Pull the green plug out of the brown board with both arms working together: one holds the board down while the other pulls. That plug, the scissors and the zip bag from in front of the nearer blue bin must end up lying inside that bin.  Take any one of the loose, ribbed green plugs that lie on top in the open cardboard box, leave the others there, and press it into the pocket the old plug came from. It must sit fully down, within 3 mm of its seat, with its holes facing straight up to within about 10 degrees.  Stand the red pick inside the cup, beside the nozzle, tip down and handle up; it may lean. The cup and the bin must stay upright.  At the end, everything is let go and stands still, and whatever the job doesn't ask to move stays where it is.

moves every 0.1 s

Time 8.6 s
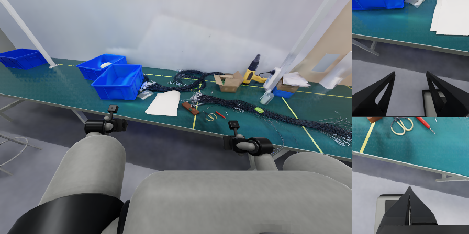C546 R575641338501580560600499499000e580609233 L419635364501574567600501497071e441601253

B519503495
B519503495
B519503496
B519504496
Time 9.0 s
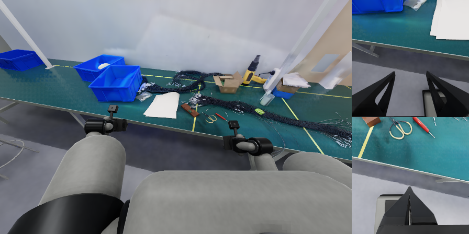C546 R576642338501580560600499499000e581610233 L420636364501574567600501496071e442602253

B519504495
B519504495
B519503495
B519503496
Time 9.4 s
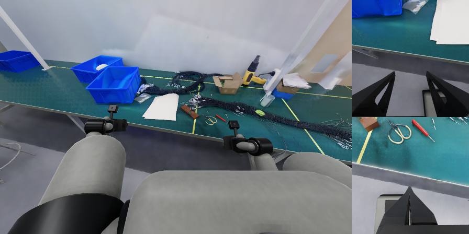C547 R570638338501580559600499499000e575606233 L414632365501574567600501497071e436598253

B519503496
B519503496
B519503495
B519503495
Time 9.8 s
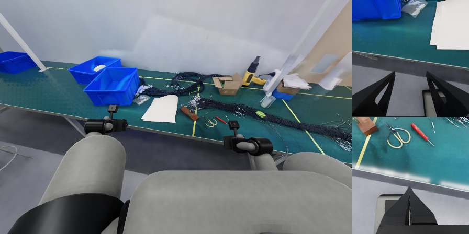C546 R573636343501580559600499499000e577604238 L417630370502574567600501496071e438596258

B519504495
B518504495
B518504495
B519503496
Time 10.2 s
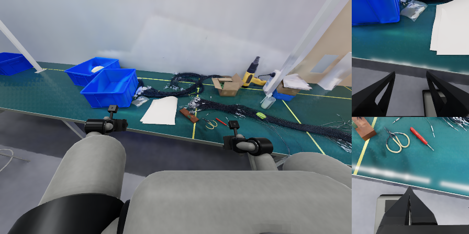C546 R573641338501580559600499499000e577608233 L416635365501574567600501496071e438601253

B519503496
B519503496
B519503495
B519503495
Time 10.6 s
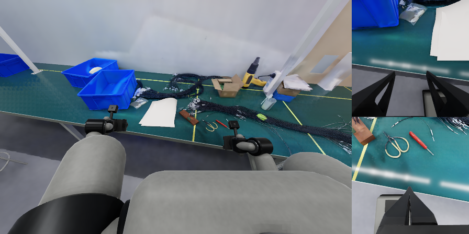C546 R576640335501580559600499499000e581607231 L420634362501574567600501497071e442600250

B519503495
B519504495
B519504496
B519504496
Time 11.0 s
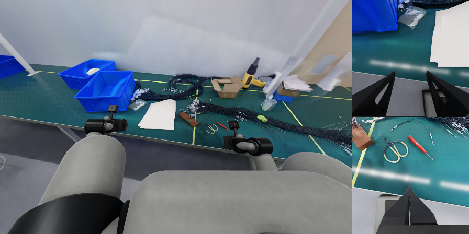C546 R573641338501580559600499500000e579608234 L417635364501574567600501497071e440601252

B519503495
B519503495
B519503495
B519503496
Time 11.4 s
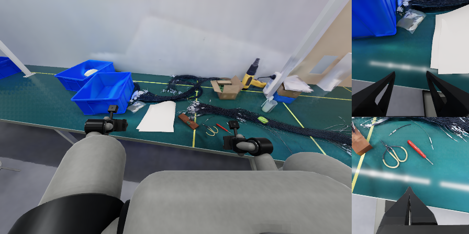C546 R574642340501580559600499499000e579609235 L418635366501574567600501497071e440602255

B519503496
B519503495
B519503495
B519503495
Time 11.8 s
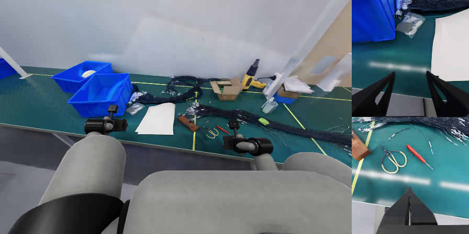C546 R572641338500580560600499501000e578608233 L416634362500574567600501498071e439601251

B519503495
B519503496
B519503496
B519503496
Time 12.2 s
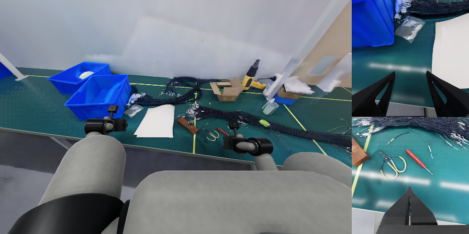C546 R575640337500580560600499502000e583608232 L419634360500574567600501499071e443600249

B519503495
B519503495
B519503495
B519503495
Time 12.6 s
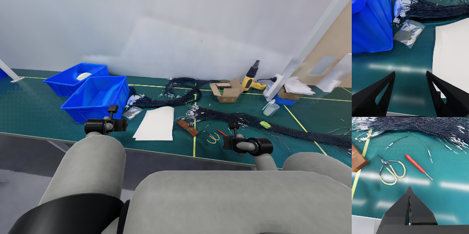C546 R573639339501580559600499500000e578607234 L416633365501574567600501497071e439599253

B519503496
B519503496
B519503495
B519503495
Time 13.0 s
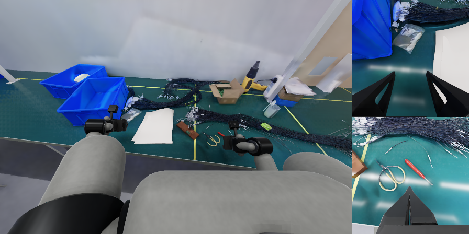C547 R570642337501580560600499500000e575609232 L413635362501574567600501497071e436602250

B519503495
B519502495
B519502496
B519502496
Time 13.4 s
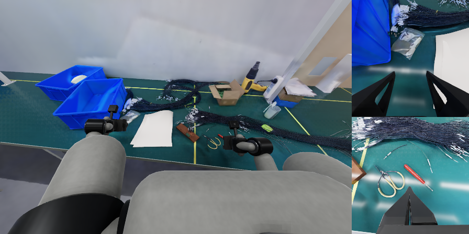C546 R572642340501580560600499500000e578609235 L415635365501574567600501497071e438602253

B519502496
B519502495
B519502495
B519502495
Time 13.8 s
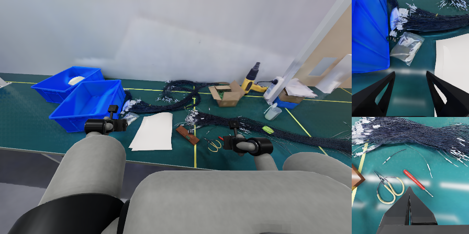C546 R573640338501580559600499500000e579607234 L417633364501574567600501497071e439599253

B519502495
B519502496
B519502496
B519502496
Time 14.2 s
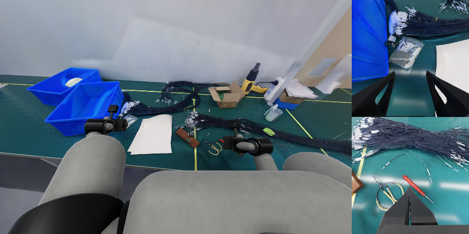C546 R572640336501580560600499500000e577607231 L415633361501574567600501497071e438600250

B519502495
B519502495
B519502495
B519502495
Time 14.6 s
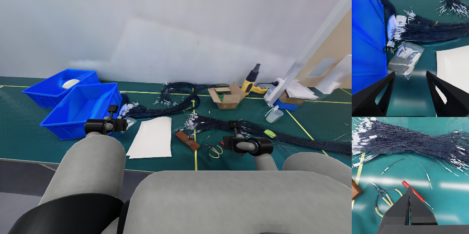C546 R570641337501580559600499499000e574609232 L414635364502574567600501496071e435601252

B519502496
B514501497
B509501498
hold
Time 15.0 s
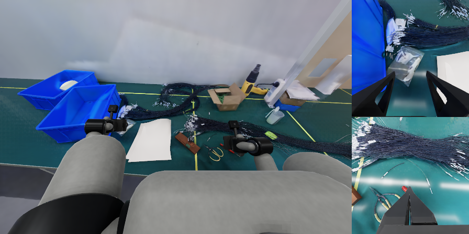C545 R569640337501580560600499500000e575607232 L413633363501574567600501497071e436600251

hold
hold
hold
L498504514499496499500
L496509528499493499500
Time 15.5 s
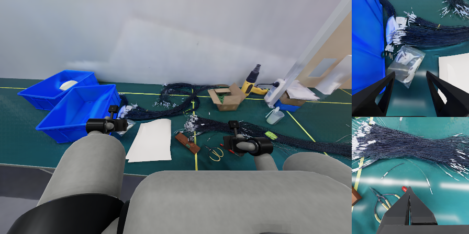C545 R569640337501580560600499500000e575607232 L413636365500575566600500500071e436599254

L497504527500494500500
L496500528501494501500
L495505533500492501500
L497507535500492500500
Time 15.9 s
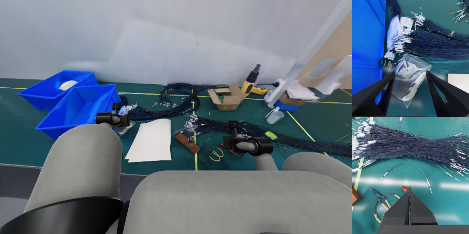C545 R569640337501580560600499500000e575607232 L411640376493577564599500510071e440597267

L498505536500493500500
L496507536500493501500
L499503526501496501500
L501501517
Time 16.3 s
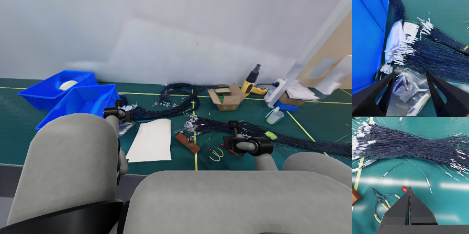C545 R569640337501580560600499500000e575607232 L409644387488577563598500518071e444592280

L501505514
L502509509
L503509503
L505508500
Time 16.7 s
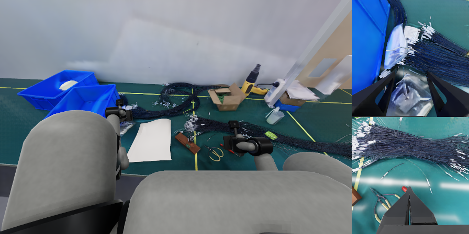C545 R569640337501580560600499500000e575607232 L408645390487576564598501518071e445590283

L505511496
L506513493
L507516491
L507518489
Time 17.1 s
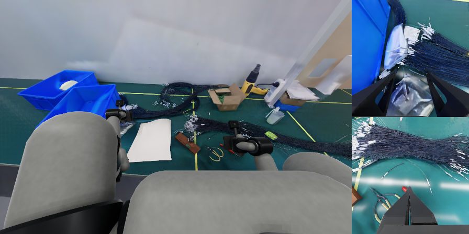C545 R569640337501580560600499500000e575607232 L408646390487574566598502518071e445592281

L507521487497500498500
L508520483495499498500
L508517480493499498500
L508514479492500498500
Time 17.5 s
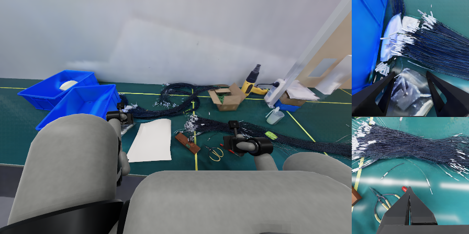C545 R569640337501580560600499500000e575607232 L409649385487577563598501518071e446594279

L506508482493500498500
L505509482494500498500
L504509481494500499500
L503509480493500499500
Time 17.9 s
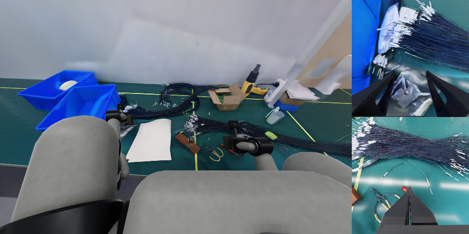C545 R569640337501580560600499500000e575607232 L411649381489581558598501518071e445595277

L503509480493500499500
L504509480493499498500
L504509479493499498500
L502509477492498498500
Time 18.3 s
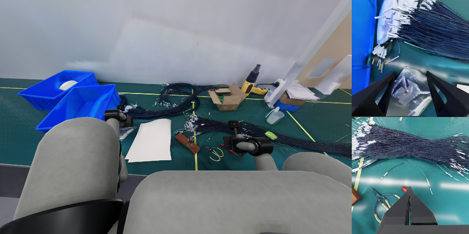C545 R569640337501580560600499500000e575607232 L413649376490585552598500518071e445596275

L500510476492498499500
L500510475493497499500
L498510473494497499500
L498510471495497499500
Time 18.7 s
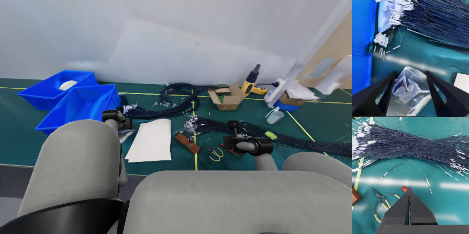C545 R569640337501580560600499500000e575607232 L413649369490587548598500521071e445598271

L498510469496497500500
L498510467497497500500
L498511466497497500500
L497511466497496500500
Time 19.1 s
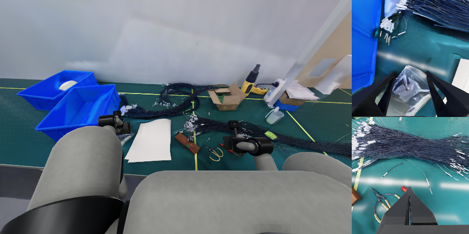C545 R569640337501580560600499500000e575607232 L412649360488587548597500524071e446602264

L498512465496496499500
L498512465496496499500
L498512465496497500500
L498512467496497500500
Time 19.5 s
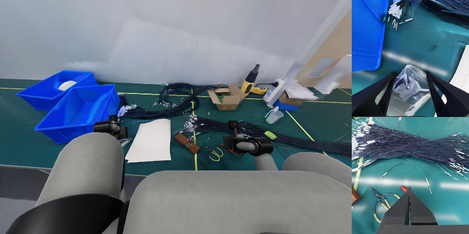C545 R569640337501580560600499500000e575607232 L410648351486587548596501527071e447605256

L498512470496497499500
L498512473496497499500
L499512479496498499500
L500512481496498499500e498500489
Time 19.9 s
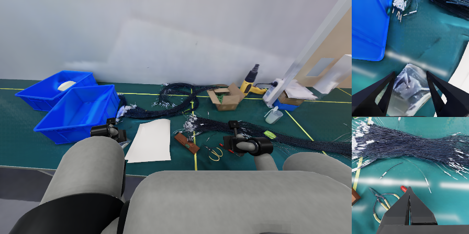C545 R569640337501580560600499500000e575607232 L410648346485587547596500529071e448606252

L500512480496498499500e497500488
L499512479496498499500
L498511480496498499500
L498512480496498499500
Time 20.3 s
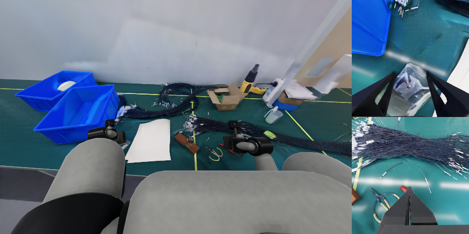C545 R569640337501580560600499500000e575607232 L410648343486587548595499530071e447606249

L499512480495498499500
L500512483496498499500
L500512485496499500500
L500512486496499500500
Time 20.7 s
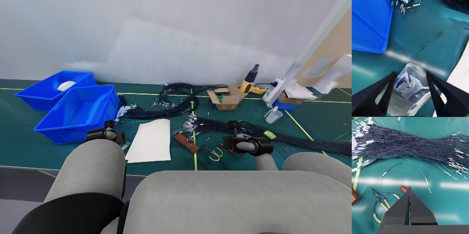C545 R569640337501580560600499500000e575607232 L409648342485587547595500530071e448606247

L499511487496499499500
L499511487496498499500
L500511488496499499500
L500510488496499499500
L500511488496499499500
L500511489496499499500
L500510489496499499500
L500510488496499499500
L500510489496499499500
L500511489496499499500
L500510489496499499500
L500510489496499499500
L500510489496499499500
L499510485496499499500
L499510482496499499500
L498511477498498500500
L497512474499498501500
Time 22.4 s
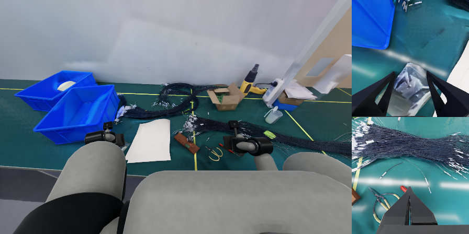C545 R569640337501580560600499500000e575607232 L409648339484586549595500531071e449607244

L496511473500498501500
L495511473501498500500
L495512473501498501500
L495512473501498501500
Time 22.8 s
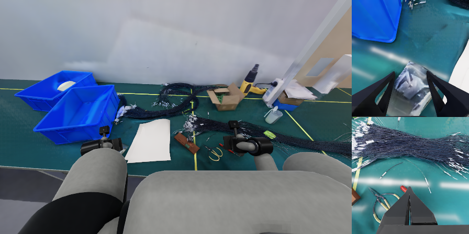C545 R569640337501580560600499500000e575607232 L407648333482582554595500532072e451608236

L494511473501497501500
L494511473501497501500
L494512473501497501500e504496474
L494512472500497501500e503495473
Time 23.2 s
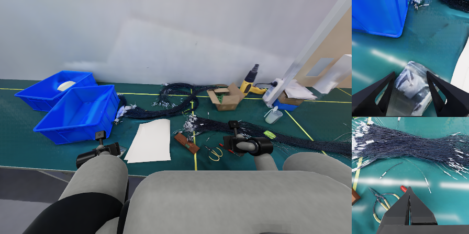C545 R569640337501580560600499500000e575607232 L405648328479577560594499533072e454608227

L493511471499498502500
L492511471500497502500
L493511472501497501500
L494511473501497501500
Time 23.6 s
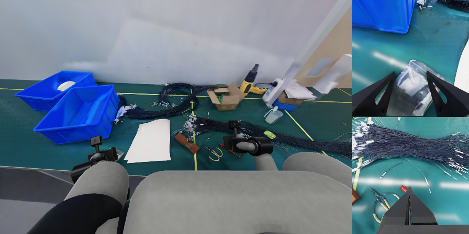C545 R569640337501580560600499500000e575607232 L403648322476573564594500535072e456606220

L496507480
L497502486498498499500
L498492490501499499500
L499483493504499501500
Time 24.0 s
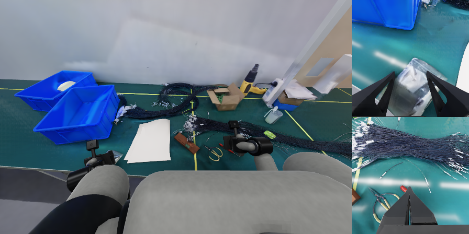C545 R569640337501580560600499500000e575607232 L401647316474572564593501537072e458605215

L502482489508502496474
L504482485511504490474
L501488477510505487486
L505491477510506485500
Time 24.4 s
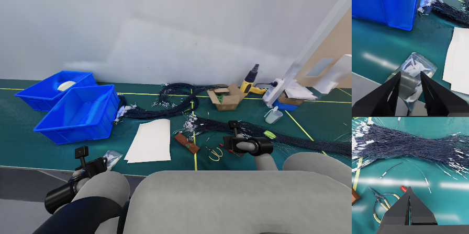C545 R569640337501580560600499500000e575607232 L403642309489567574594482530044e462603208

L503490477510506485500
L503492475509505485500
L501494486506503492500e510499499
L501493490505503493500e511502503
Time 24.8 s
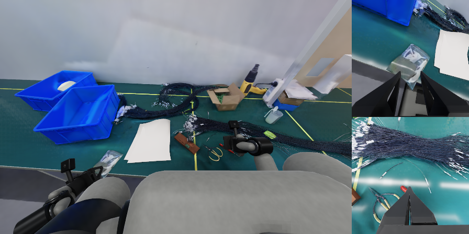C545 R569640337501580560600499500000e575607232 L404641299504561579590463523044e464600203

L501491491507503492500
L499491489507503493500
L501494494505503495500
L500494494503502496500e506503507
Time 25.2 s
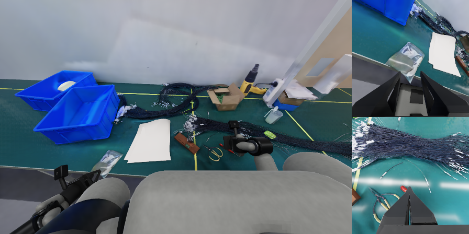C545 R569640337501580560600499500000e575607232 L405639294513554583587453517044e466600203

L500492497504502496500e508506511
L499493497504501496500
L500494497504502497500
L499494496503502497500
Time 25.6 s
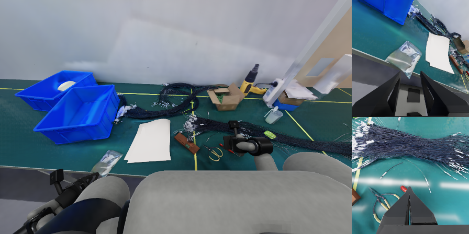C545 R569640337501580560600499500000e575607232 L405639291518550584584447514044e468601204

L500494497504502496500e505505510
L499495499503501498500e506505511
L499496503
L500495505
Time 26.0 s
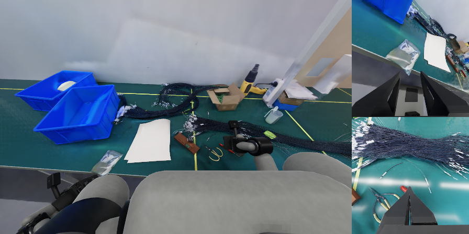C545 R569640337501580560600499500000e575607232 L405639289520549585582445512044e469602206

L500495505
L500495505
L500495505
L500496503
L500497502
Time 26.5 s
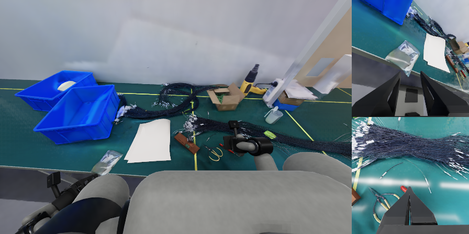C545 R569640337501580560600499500000e575607232 L405638290520548585582445511045e469602206

L500498502
L500498501
hold
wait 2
L500501511495500504527
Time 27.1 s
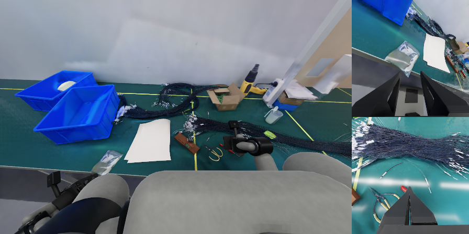C545 R569640337501580560600499500000e575607232 L405638291519549585583446512050e468602207

L500502522490500508527
L501502531487500510515
L500502532486500511500
L500502532486500512500e485508524
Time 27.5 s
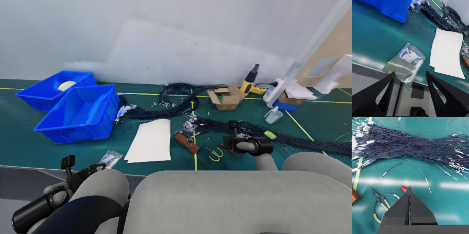C545 R569640337501580560600499500000e575607232 L405640302511566574589460522070e464604213

L499502532486500512500e482507527
L498501534486500512500
L497500533486500513500
L498499533486500513500
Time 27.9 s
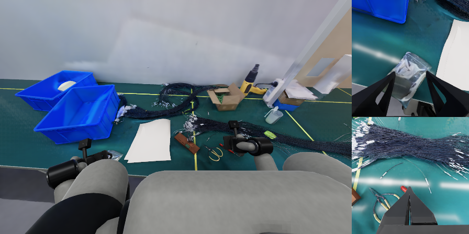C545 R569640337501580560600499500000e575607232 L406642315499581558594481528070e456607224

L498499532486499512500
L496500531488499511500
L494503528489499510500
L495507519493499506500
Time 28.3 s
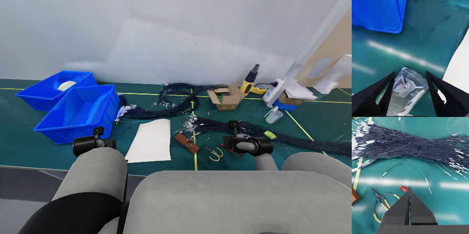C545 R569640337501580560600499500000e575607232 L406643327487588545595498530070e449607238

L494508513497499502500
L494509505
L498511501
L499510497e498498493
